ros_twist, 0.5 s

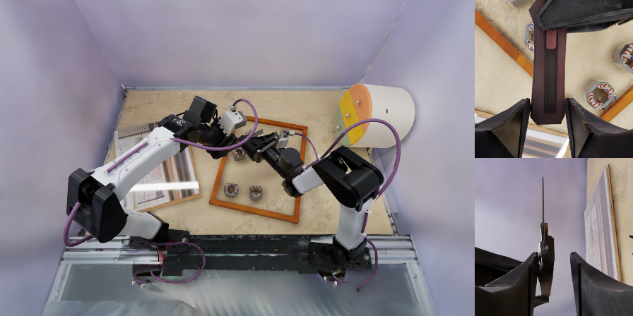R 342 42 155, 72 70 1, 1 0 -100, 32. L 291 113 179, 38 -51 -78, -81 -59 -1, 35. Camera -118 30 856, 48 4 -88, 9 -100 0

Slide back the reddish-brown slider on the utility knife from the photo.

right_twist: {linear: {x: 0.000, y: 0.000, z: 0.000}, angular: {x: 0.00, y: 0.00, z: 0.00}}
right_gripper: {position: 0.031}
left_twist: {linear: {x: 0.001, y: 0.000, z: 0.002}, angular: {x: 0.00, y: 0.00, z: 0.00}}
left_gripper: {position: 0.000}
